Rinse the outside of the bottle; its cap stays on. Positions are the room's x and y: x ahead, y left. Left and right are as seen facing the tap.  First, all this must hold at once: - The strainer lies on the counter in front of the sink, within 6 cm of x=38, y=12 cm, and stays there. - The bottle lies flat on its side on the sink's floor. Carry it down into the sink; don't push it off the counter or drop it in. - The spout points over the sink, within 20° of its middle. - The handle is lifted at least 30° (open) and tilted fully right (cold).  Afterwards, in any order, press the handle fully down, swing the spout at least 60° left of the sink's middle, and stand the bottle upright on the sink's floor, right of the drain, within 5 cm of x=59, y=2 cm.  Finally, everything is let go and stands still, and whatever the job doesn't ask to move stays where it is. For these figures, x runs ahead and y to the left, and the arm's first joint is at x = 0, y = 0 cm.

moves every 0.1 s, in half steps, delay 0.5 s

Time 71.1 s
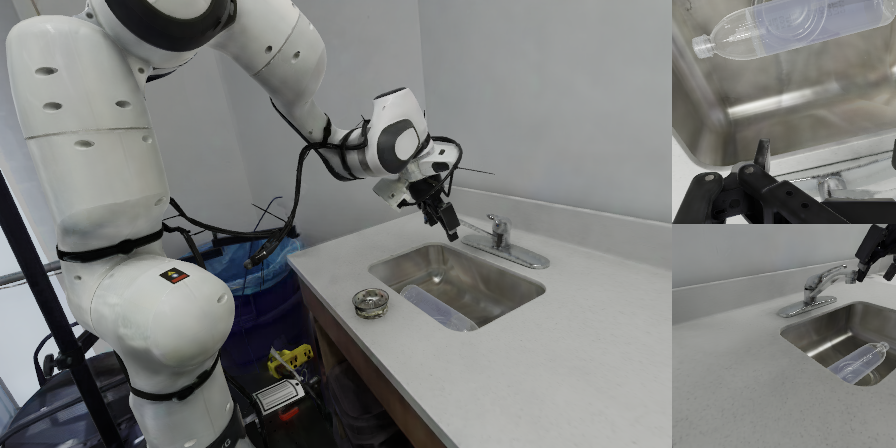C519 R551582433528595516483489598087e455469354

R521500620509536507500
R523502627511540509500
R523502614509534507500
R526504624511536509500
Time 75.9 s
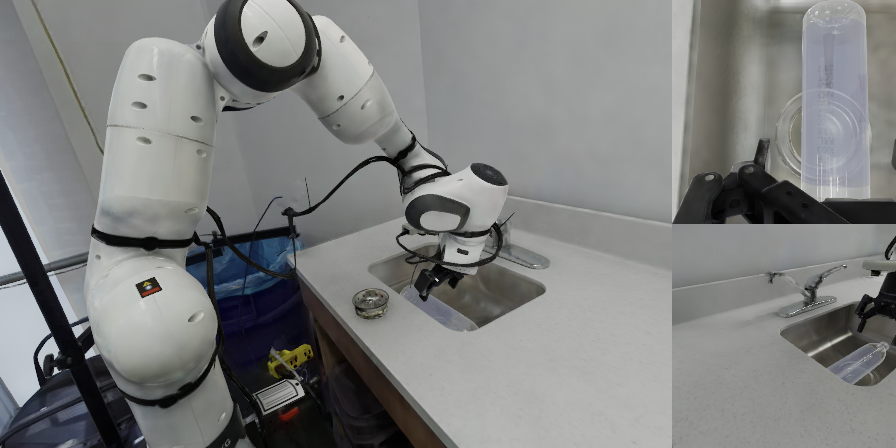C519 R543619425478590538590503544087e475482366

R517510518
R511508509
R503502502
R500498500
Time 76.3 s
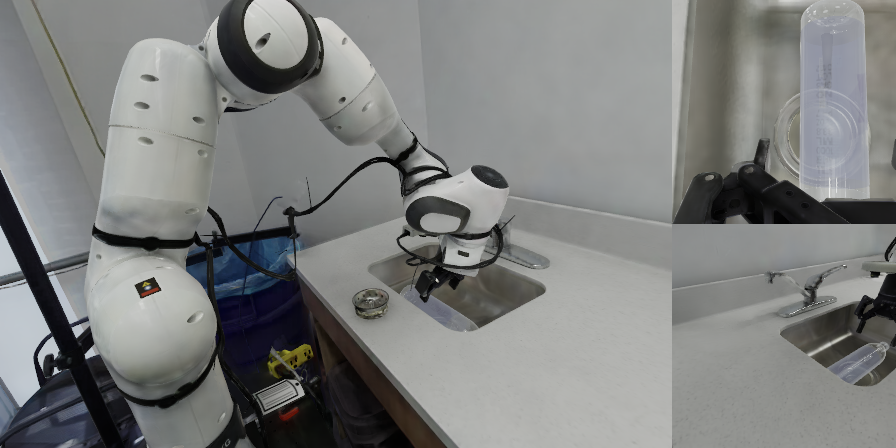C519 R544619427479589540590502543087e476483366

R498496499
R496494499
R496496499
R496496499
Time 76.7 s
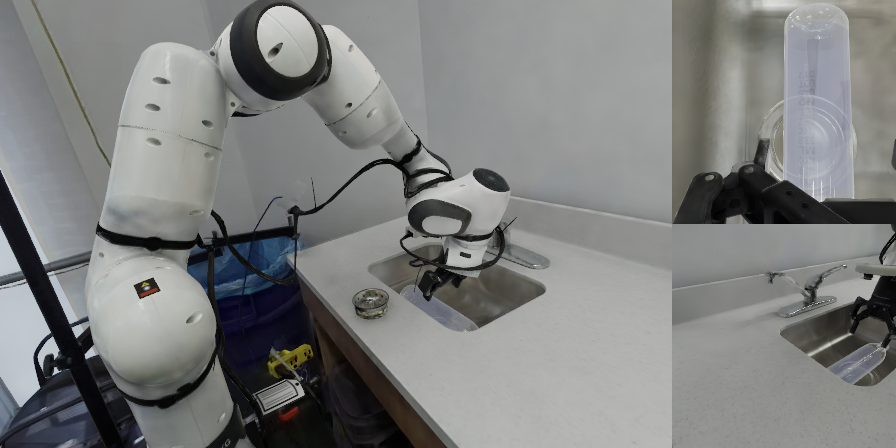C519 R546621429480589541590501543087e478485368

R497496498
R497496498
R497496498
R497496498
R492516507
R488534516
R483558525498502499500
R483578532
R488570521
R491570521
R498562522
R502556527
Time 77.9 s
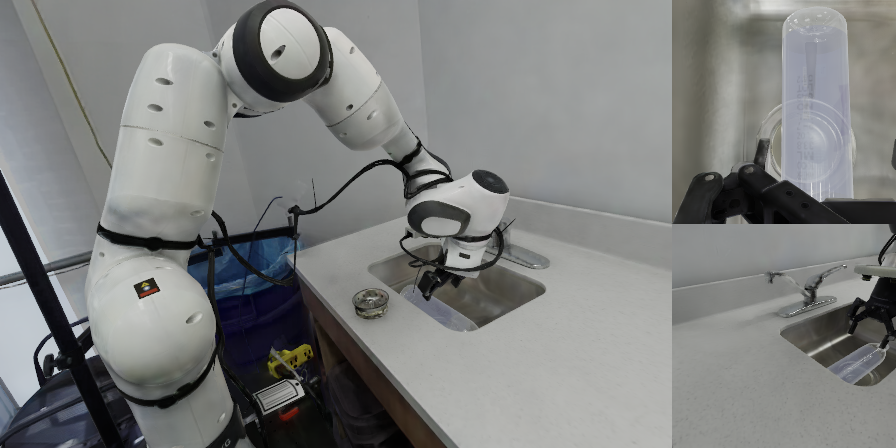C519 R545623432480589542591500542087e479486369

R504546524
R506542522
R505540519
R505538519
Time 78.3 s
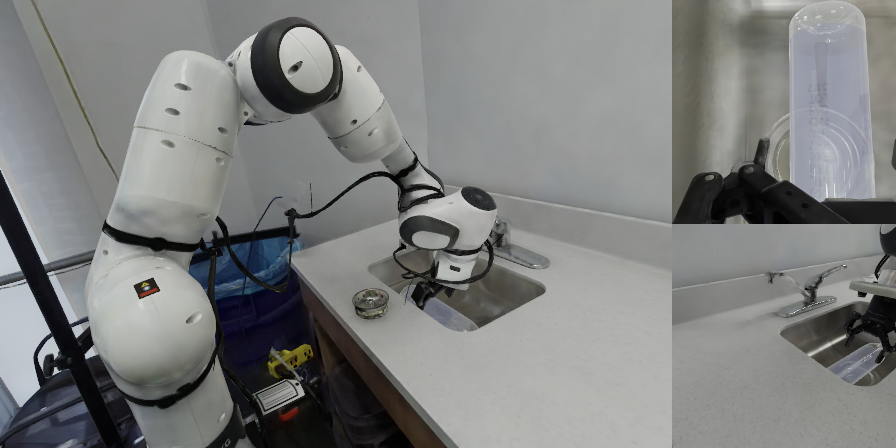C519 R542631434480589541591501542087e481489372

R505536516
R505536516
R505534516
R503534515
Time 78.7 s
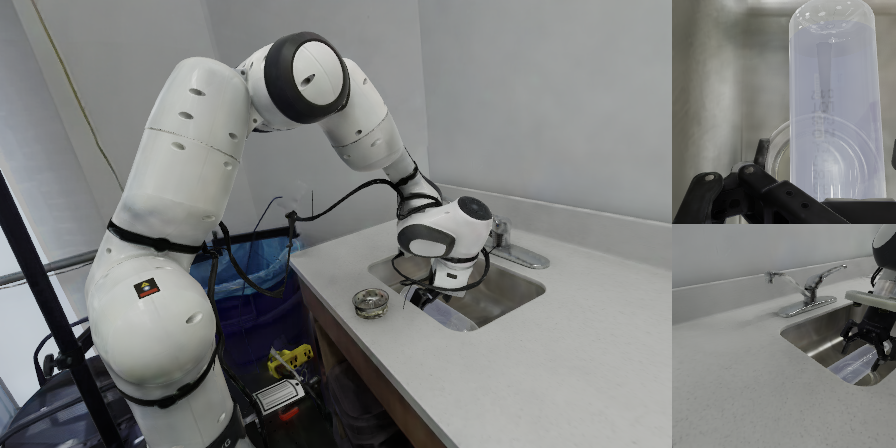C519 R541636436480589541591501542087e483492374

R505530514
R506526512
R505520509
R507518508
